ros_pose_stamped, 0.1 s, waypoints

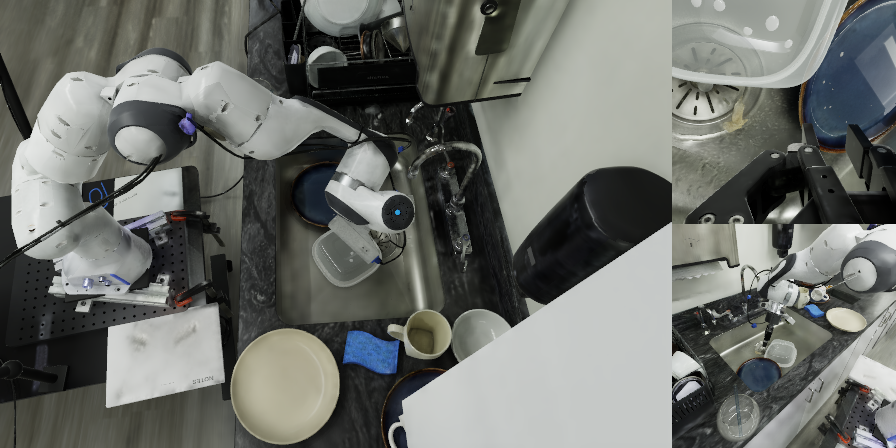R 627 13 -41, -7 51 -86, -60 66 45, 27. Camera 464 -521 974, 8 44 -89, 98 -20 -1
pose: {position: {x: 0.6270, y: 0.0135, z: -0.0407}, orientation: {x: -0.313, y: 0.911, z: 0.264, w: 0.054}}
gripper: {position: 0.0272}

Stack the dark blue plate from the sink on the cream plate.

pose: {position: {x: 0.6354, y: 0.0190, z: -0.0639}, orientation: {x: -0.313, y: 0.909, z: 0.271, w: 0.050}}
gripper: {position: 0.0280}
